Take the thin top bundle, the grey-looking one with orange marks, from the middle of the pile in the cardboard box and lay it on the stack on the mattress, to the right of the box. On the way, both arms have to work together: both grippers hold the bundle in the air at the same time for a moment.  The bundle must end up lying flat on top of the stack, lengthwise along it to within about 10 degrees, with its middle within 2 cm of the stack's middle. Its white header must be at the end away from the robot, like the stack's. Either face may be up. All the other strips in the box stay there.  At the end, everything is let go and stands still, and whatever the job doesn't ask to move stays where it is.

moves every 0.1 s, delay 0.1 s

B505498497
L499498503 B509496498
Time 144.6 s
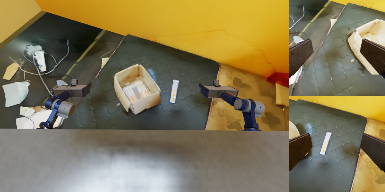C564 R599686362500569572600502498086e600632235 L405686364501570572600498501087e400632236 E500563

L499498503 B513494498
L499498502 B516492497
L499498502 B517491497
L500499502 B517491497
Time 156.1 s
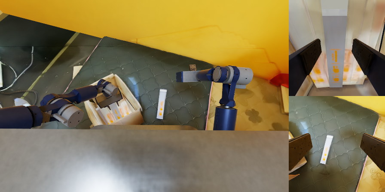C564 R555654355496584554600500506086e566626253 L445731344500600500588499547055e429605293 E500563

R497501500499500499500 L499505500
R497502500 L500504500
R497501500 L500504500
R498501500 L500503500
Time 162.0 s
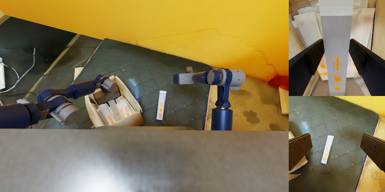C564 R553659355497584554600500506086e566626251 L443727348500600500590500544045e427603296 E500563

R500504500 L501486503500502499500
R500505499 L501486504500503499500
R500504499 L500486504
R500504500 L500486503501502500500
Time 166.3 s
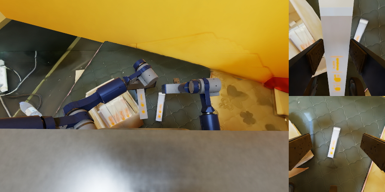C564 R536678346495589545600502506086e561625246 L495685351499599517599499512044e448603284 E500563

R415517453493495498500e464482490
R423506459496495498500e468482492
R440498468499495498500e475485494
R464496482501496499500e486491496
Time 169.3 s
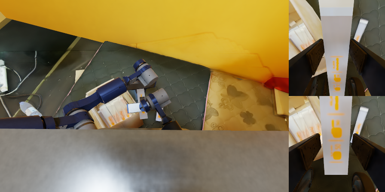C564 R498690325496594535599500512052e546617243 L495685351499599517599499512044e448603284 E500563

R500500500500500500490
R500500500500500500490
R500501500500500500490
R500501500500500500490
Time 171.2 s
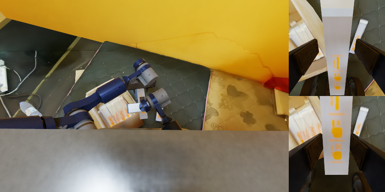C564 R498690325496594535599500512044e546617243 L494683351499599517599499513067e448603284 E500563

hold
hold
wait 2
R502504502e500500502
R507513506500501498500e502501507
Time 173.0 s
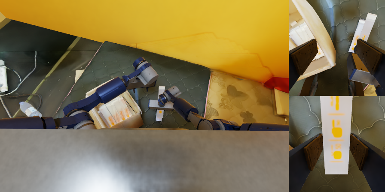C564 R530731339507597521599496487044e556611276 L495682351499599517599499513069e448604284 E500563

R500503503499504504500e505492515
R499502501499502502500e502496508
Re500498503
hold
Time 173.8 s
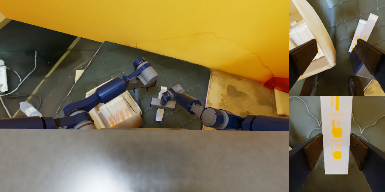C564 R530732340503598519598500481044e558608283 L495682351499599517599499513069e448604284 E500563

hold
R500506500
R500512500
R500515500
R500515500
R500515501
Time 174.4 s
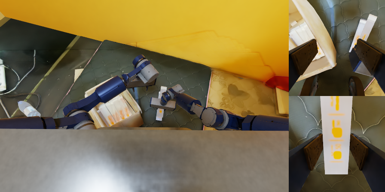C564 R530732341504598519598500481044e558607283 L494679351499599517599499513069e448604284 E500563

R501515500 L500497500
R501514500 L500496500
R500513500499500501500 L500494500
R500512501 L500494499
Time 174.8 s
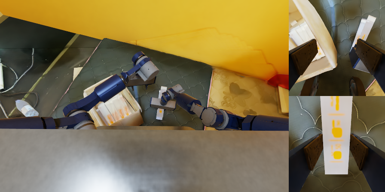C564 R530732340503598518598500481044e558607283 L493675351498599517599500513069e448604284 E500563

R500510501 L500495499
R501509500 L500495500
R501507500 L500494500
R500507500 L500495500
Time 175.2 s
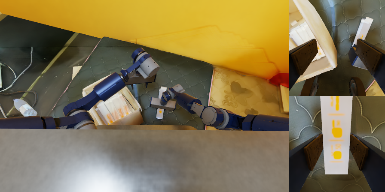C564 R530732340502598518598501481044e558607284 L493671351498599517599500513069e448603284 E500563

R500507500 L500496500
R500507500 L500497500
R500506500 L500497500
R500506500 L500498500
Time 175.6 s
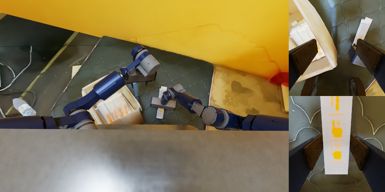C564 R531732341503598518598501481044e558607284 L493668351498599517599500513069e449603284 E500563

R500505500 L500497500
R500505500 L500498500
R500504500 L500497499
R500504501 L500498500
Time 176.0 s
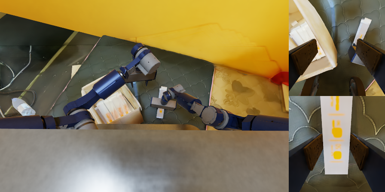C564 R531732341503598518598501481044e558607284 L493666351498599517599500513069e449602284 E500563

R500504501 L500498500
R500505500
R500504500
R500504500
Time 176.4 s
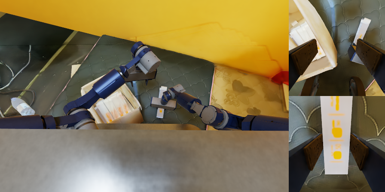C564 R531732341503598518598501481044e557606284 L493664351498599517599500513069e449602285 E500563

R500504500
R500505500
R500504500
R500503500
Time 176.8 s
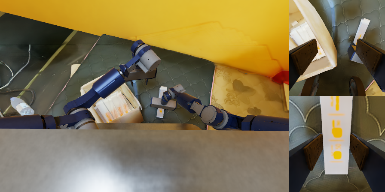C564 R531732341503598518598501481044e557606284 L493662351498599517599500513069e449601285 E500563

hold
hold
hold
hold
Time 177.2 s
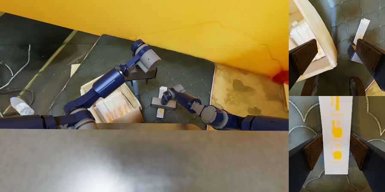C564 R531732341503598518598501481044e557606284 L493662351498599517599500513069e449602285 E500563

R500500500500500500518
R500500500500500500518
R500501500500500500506
hold
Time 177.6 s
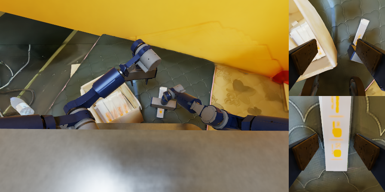C564 R531732341503598518598501481061e557606284 L493662351498599517599500513069e449601285 E500563

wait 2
R500494500
R500488500
R500485500
R500485500
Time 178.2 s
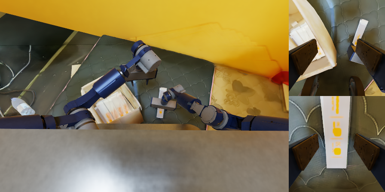C564 R531733341503598518598501481061e557606284 L494663351498599517599499512069e449602285 E500563

R500485500
R500485500 L499504500
R500487500 L500504500
R500487500 L500505500
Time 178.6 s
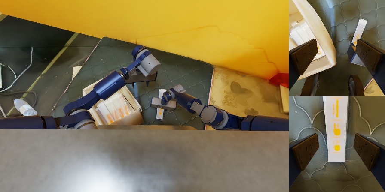C564 R531733341503598518598501481061e557606284 L494668351499599517599499512069e449602284 E500563

R500486500 L500506500
R500485500 L500505500
R500485500 L500505500
R500485500 L500505500
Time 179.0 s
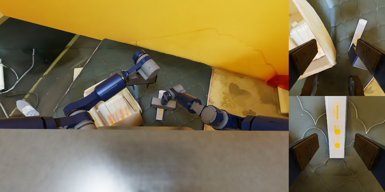C564 R531733341502598518598501481061e557607284 L495673351499599517599499512069e449603284 E500563

R500485500 L499506499
R500487500 L499506500
R500493500 L500506500
L500506500
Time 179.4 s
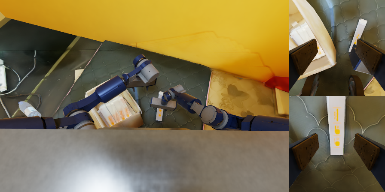C564 R531733340502598518598501481061e557607284 L494679351499599517599499512069e448604284 E500563

L500506499
L500505500
L500504500
hold
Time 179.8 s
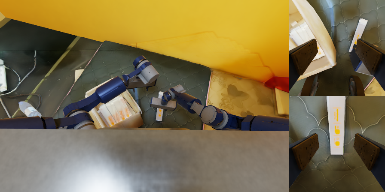C564 R531733340502598518598501481061e557607284 L494680350499599517599499512069e448604284 E500563

hold
hold
hold
hold
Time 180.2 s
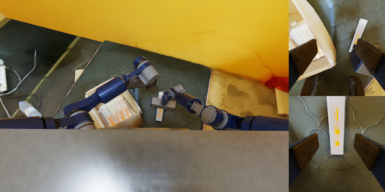C564 R531733340502598518598501481061e557606284 L495680351499599517599499512069e448604284 E500563

hold
hold
hold
hold
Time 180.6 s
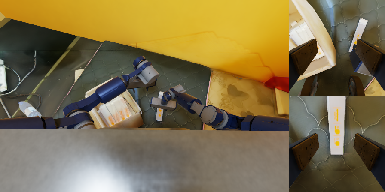C564 R531733340502598518598501481061e557606284 L495680351499599517599499512069e448604284 E500563

hold
hold
hold
hold
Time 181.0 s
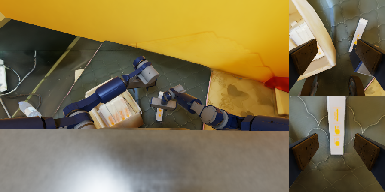C564 R531733340502598518598501481061e557606284 L495680351499599517599499512069e448604284 E500563

done
